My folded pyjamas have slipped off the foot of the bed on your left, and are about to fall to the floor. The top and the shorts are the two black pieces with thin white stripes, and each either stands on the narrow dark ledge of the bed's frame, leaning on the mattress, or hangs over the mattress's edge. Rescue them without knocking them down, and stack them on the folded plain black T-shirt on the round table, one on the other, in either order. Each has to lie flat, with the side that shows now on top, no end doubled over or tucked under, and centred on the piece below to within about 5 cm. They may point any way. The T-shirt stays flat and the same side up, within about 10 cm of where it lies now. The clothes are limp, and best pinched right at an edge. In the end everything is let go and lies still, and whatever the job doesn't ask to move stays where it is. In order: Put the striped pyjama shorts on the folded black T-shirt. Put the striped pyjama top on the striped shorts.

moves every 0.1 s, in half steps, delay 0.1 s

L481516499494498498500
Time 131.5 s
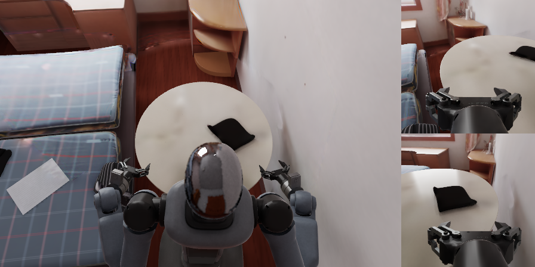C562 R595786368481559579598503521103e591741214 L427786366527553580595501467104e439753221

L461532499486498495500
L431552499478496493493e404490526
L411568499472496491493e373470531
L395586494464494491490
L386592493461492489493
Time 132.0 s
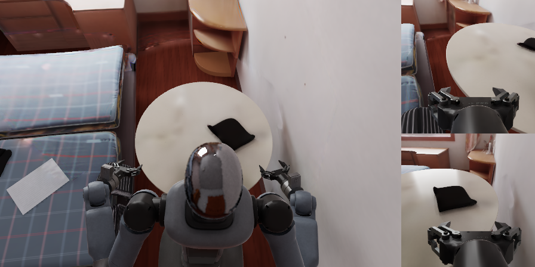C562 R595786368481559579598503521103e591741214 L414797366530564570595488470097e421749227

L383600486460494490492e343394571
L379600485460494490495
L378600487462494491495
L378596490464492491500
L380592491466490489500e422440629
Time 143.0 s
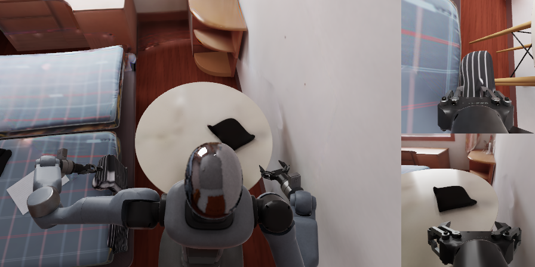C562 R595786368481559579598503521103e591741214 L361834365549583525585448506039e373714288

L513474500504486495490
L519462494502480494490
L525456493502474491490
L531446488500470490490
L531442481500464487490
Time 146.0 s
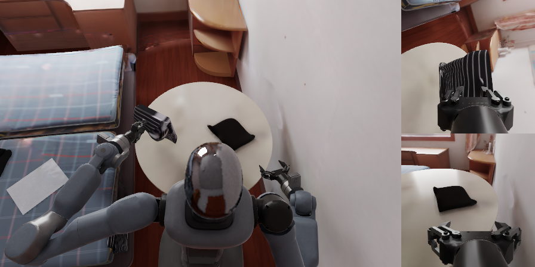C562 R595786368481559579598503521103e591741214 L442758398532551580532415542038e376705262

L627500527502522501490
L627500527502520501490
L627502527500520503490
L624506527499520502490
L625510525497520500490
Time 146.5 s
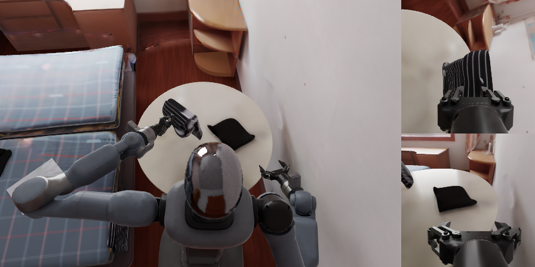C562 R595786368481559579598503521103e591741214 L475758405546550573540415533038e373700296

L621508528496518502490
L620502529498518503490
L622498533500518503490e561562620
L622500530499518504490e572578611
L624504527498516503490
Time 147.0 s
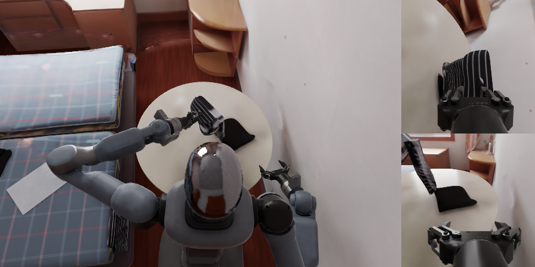C562 R595786368481559579598503521103e591741214 L507760411557554562549417528038e384711330

L623502531498516503490
L621500532499516504490e602562588
L619504534498516506490e610574574
L623506529495516504490
L618502535498516503490
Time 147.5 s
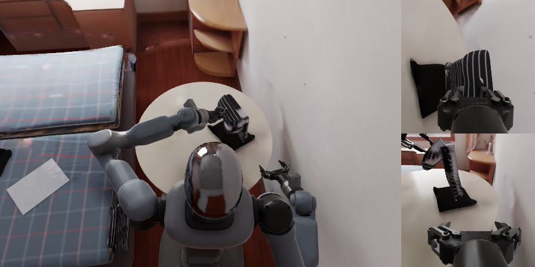C562 R595786368481559579598503521103e591741214 L544762417564559549557421521038e412726354

L602500533498512503490e608540542
L587504530498510503490e603550529
L572506521497508500490
L555504520499504502490
L544500518500502500490e553518509
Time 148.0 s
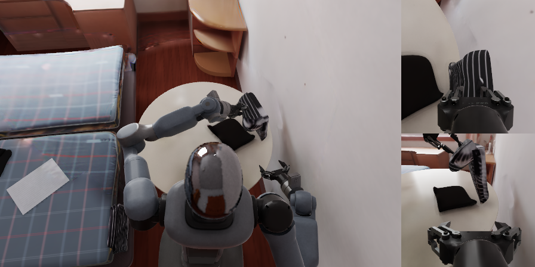C562 R595786368481559579598503521103e591741214 L565762423568561541561422516038e434732364

L545500513501504498490e550524502
L525502506
L506498505
L499496504
L500496503
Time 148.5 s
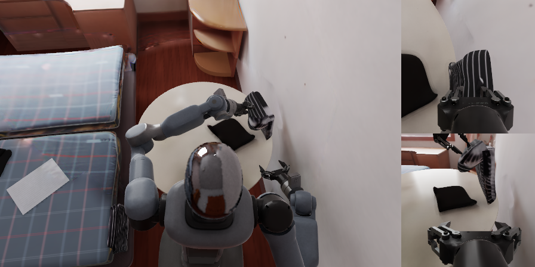C562 R595786368481559579598503521103e591741214 L571763424569561540561422514038e440734365

L500496503
hold
hold
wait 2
L497520500
L493538502
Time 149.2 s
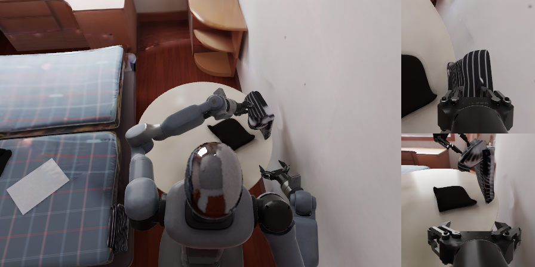C562 R595786368481559579598503521103e591741214 L571763425569560541560421514038e440735364

L489554502498500503490
L486556502
L474546495498500506490e488522486
L459540492497500510490e481516486
L445522484495500514490
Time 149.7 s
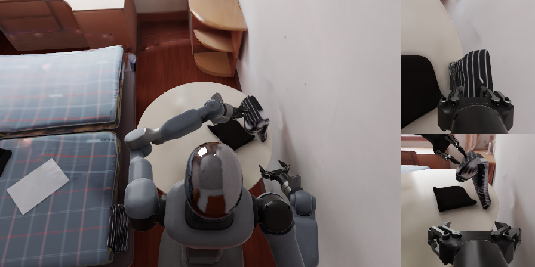C562 R595786368481559579598503521103e591741214 L566774425567563540563424515038e438739362

L433508480495500516490
L428504479498500516490
L429508478498500516490e466504485
L426522475494502518490e470512480
L427528474494502518490
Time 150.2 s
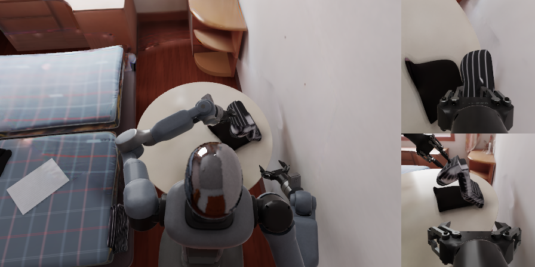C562 R595786368481559579598503521103e591741214 L545779419554576536575437519038e428738359

L427538478496500519490
L431546476495500521490
L437554478493502522490
L443556480493502522490
L456554485495500521490
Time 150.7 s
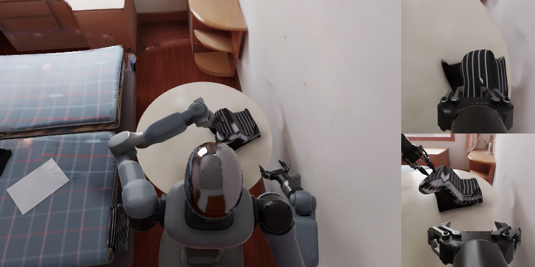C562 R595786368481559579598503521103e591741214 L527790414539586532586453521038e423738356

L467546491495500516490
L476544495497500515490
L478544496497500515490
L482546494495500514490e509482514
L482546494495500514490e510478517
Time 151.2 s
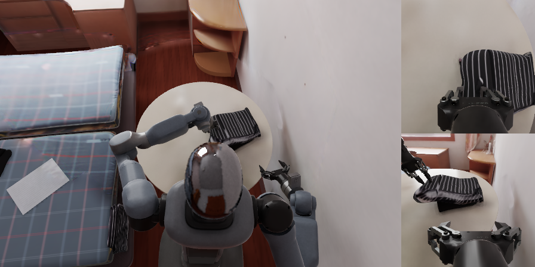C562 R595786368481559579598503521103e591741214 L521800412528591529591465523038e423737357

L488524499497500510490
L496508499
hold
hold
hold
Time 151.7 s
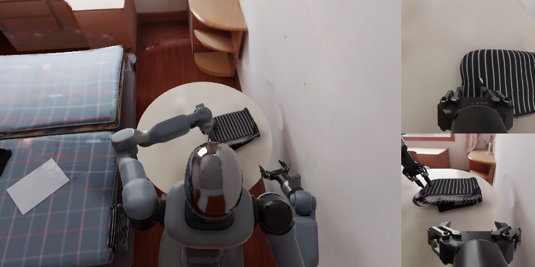C562 R595786368481559579598503521103e591741214 L520804412523593528592470524038e425735359

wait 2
L500500500500500500525
L500500500500500500525
L500500500500500500522
L500500500500500500507
hold
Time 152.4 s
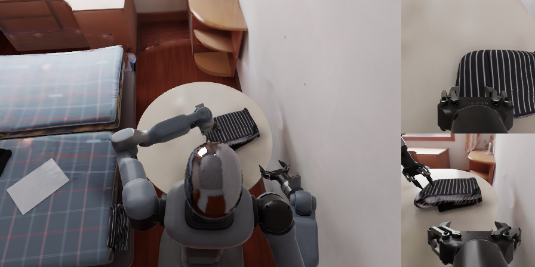C562 R595786368481559579598503521103e591741214 L520804412523593528592470524062e425735359

hold
hold
hold
hold
hold
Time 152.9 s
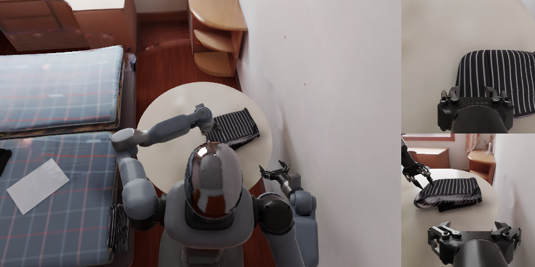C562 R595786368481559579598503521103e591741214 L520804412523593528592470524062e424734359

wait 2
L491478498
L484456495
L465442497504500501500
L452442492
L420460488509500502500e423464470
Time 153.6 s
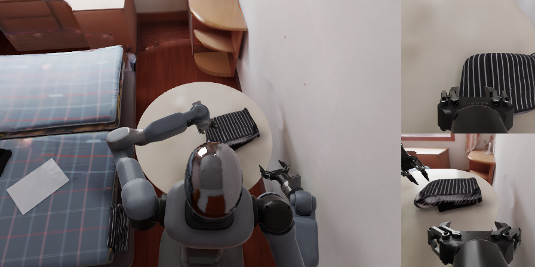C562 R595786368481559579598503521103e591741214 L512795410522593528593471524062e416730356

L396476486515500503500e405464450
L377490479514500508500
L379492475514500508500
L376494473512500507500
L377494471512500507500
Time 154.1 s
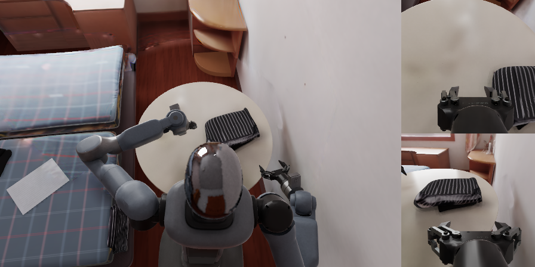C562 R595786368481559579598503521103e591741214 L484790408517590540594473522062e396723341

L376494473515500506500
L377494471514500505500
L377500464512498507500
L378504460513498510500
L383512446512500511500e462448370
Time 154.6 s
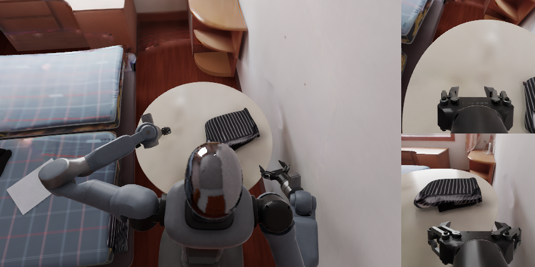C562 R595786368481559579598503521103e591741214 L446789401509584553595476520062e376709308

L385518440512502511500e475436369
L391524432510502510500
L391530425509500512500
L399536418508500513500
L404540412508500513500
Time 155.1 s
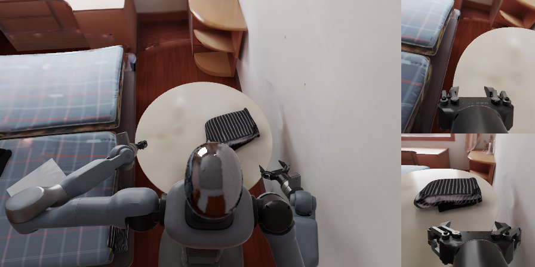C562 R595786368481559579598503521103e591741214 L419793388502578563597484518062e372693281

L411546405508500513500e521408458
L414550401508500513500e520418483
L417552397505502514500
L414554394504500515500
L424558391507502515500
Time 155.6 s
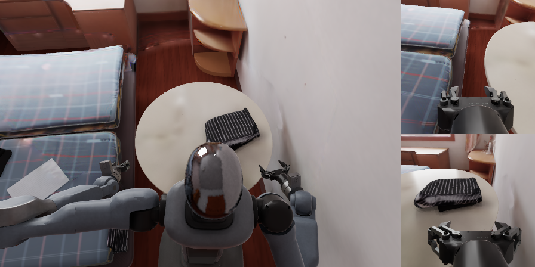C562 R595786368481559579598503521103e591741214 L393804363492570571599496515062e376676273

L432562387505502514500
L444568381502502514500
L454568381504502515500
L466570378504502515500
L474572377502504514500
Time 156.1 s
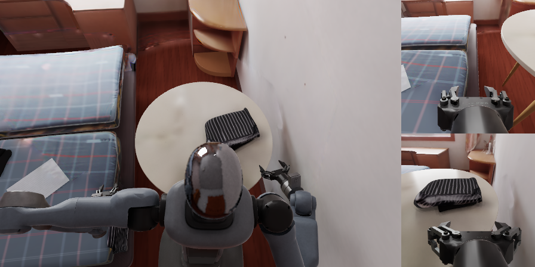C562 R595786368481559579598503521103e591741214 L381817337486564576599506513062e374680276

L484572381507504515500e517588359
L497586363508506516500e538602327
L511602347507506515500e565616304
L526616340506506512500e593626297
L527608359504504511500e606614330
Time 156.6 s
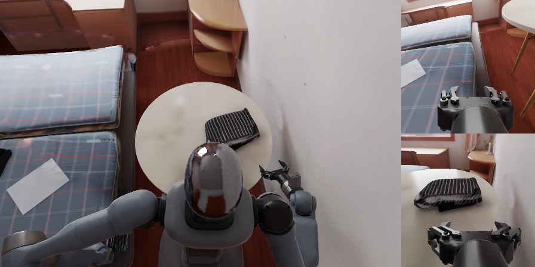C562 R595786368481559579598503521103e591741214 L377830310482558579598518509062e381695249

L502578392503500512500
L487544430503502512500
L488534439501500508500e602542419
L487514473e560524455
L487504490
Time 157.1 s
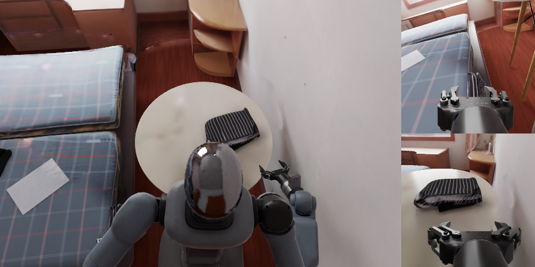C562 R595786368481559579598503521103e591741214 L381846287480555581597525507062e406714218

L491498506
L496500502
hold
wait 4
L497518510
L495536521
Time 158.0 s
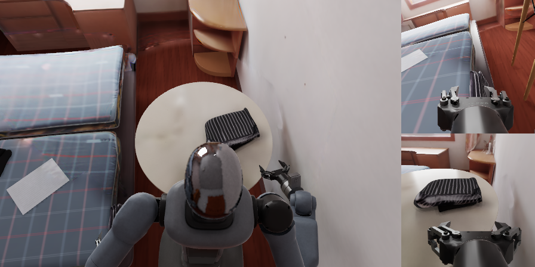C562 R595786368481559579598503521103e591741214 L379847287479555581596526507062e409717217

L494548528e540558490
L494554525e553566485
L489544519
L487534518
L496532509e537540497
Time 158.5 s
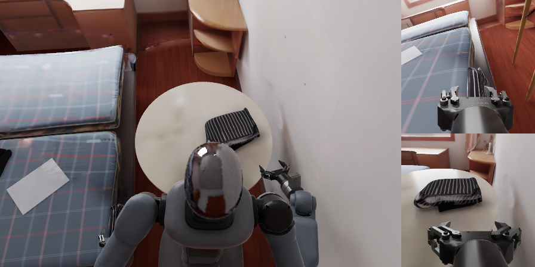C562 R595786368481559579598503521103e591741214 L378858294479554581596526507062e415729217

L501532506e546540492
L494524501
L492516501
L500510497
L502504497e527510490
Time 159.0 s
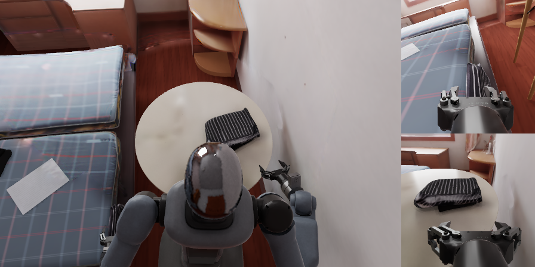C562 R595786368481559579598503521103e591741214 L377864295479554581596526507062e421737217

L504502498498500499460e527508490
L498500499500498500460
L502498501500500500460
L498504496498498499467
L493504492497496500477
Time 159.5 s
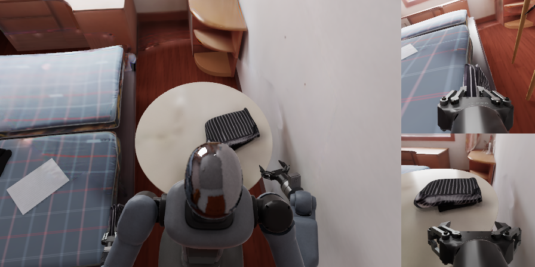C562 R595786368481559579598503521103e591741214 L379864296481554582597525506024e424738216

L493504492499498502477
L493504492499498502477
L493504492
L493504492
L493504492
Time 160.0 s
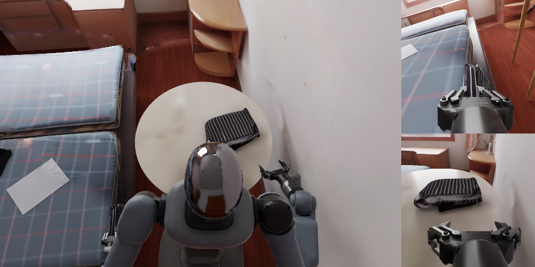C562 R595786368481559579598503521103e591741214 L379864296480554582597525506024e425737216

L493504492
L493504492
L493504492
L493504492
L493504492
L493504492
L493504492
L493504492
L493504492
L493504492
L495496494
L495486494498498503490
L499472494498498509490
L501462498499498514490e537480473
L509454502499498514491e544474470
L513446502499498514500
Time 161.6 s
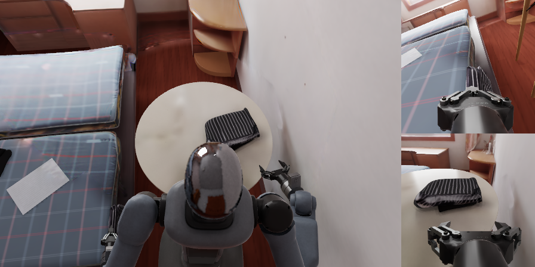C562 R595786368481559579598503521103e591741214 L379858295475554580594533507000e428734213

L514432508500500513500
L500500500500500500500
L500500500500500500500
L500490500
L507488498
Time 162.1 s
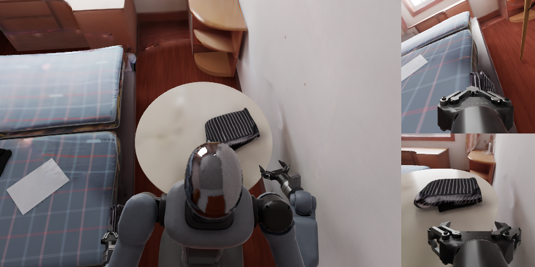C562 R595786368481559579598503521103e591741214 L380851295472553580592539507000e432730209

hold
hold
hold
L504514495500500507536
L505528494501500516536
L510540493503500517528
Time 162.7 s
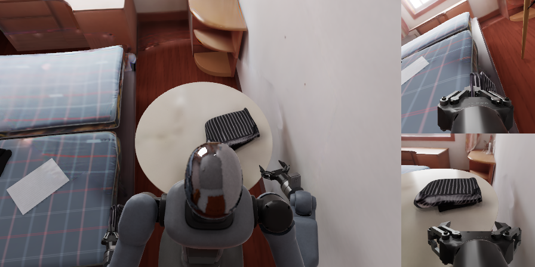C562 R595786368481559579598503521103e591741214 L380852295469551580589545506027e434732210

L509542492501500518510e507546520
L506540492500500513500e492536521
L507538498500502507500
L500534500
L502532501
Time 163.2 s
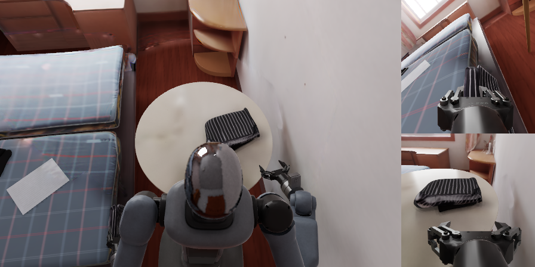C562 R595786368481559579598503521103e591741214 L382861294464546581584554506036e435741214

L500526500e475514517
L500522500e471508516
L502512501
L504510498
L504508495
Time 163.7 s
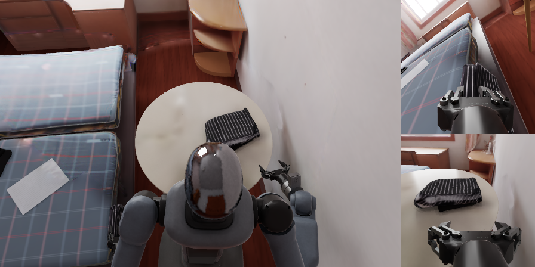C562 R595786368481559579598503521103e591741214 L381863295464545581584554507037e433744217

L504508495
L506508495
L506508495
L504508495
L504508495
L504508495
L504508495
L504508495
L504508495
L504508495
L508510496
L511510496
L511510496496500499463
L511510496497500498463
L519514494497502498474
L516518489495500496491
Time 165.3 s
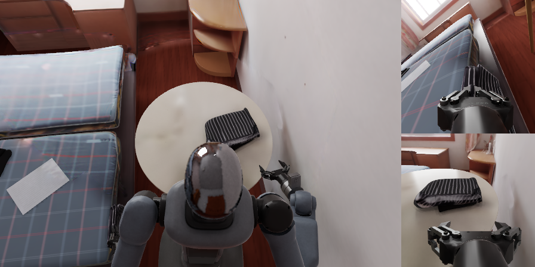C562 R595786368481559579598503521103e591741214 L381862296463544582583555508010e433744216

L513516490495500496491
L513516490494502498491
L513516490494502498491
L513516490494502498491
L513516490
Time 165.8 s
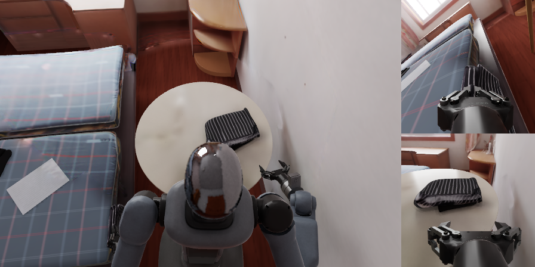C562 R595786368481559579598503521103e591741214 L381862296462544581583555509010e433744216

L513516490
L513516490
L513516490
L513516490
L513516490
L513516490
L513516490
L513516490
L513516490
L513516490
L513514490495502496514
L513512490
L514512491
L515508493497500500491
L518506496498500499489
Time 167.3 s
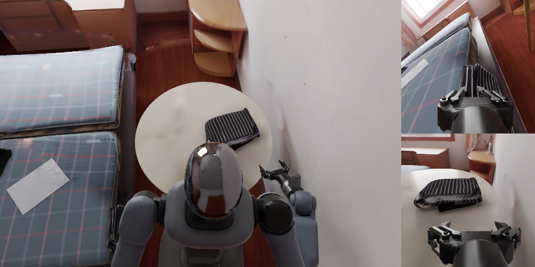C562 R595786368481559579598503521103e591741214 L382863295463546581583555507022e433744216

L522506497500500497492e496496499
L527510497e494496501
L530512497
L528512496495504496500
L529512494495502496500
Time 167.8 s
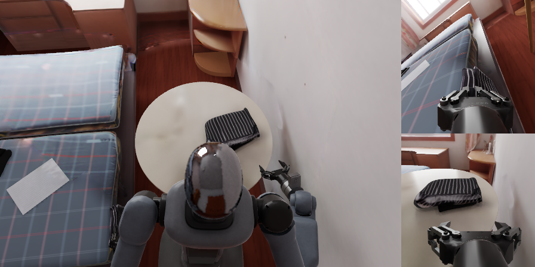C562 R595786368481559579598503521103e591741214 L384862296462545581583555509015e433743216

L526512495
L525512493
L520514493
L517514490
L517514490
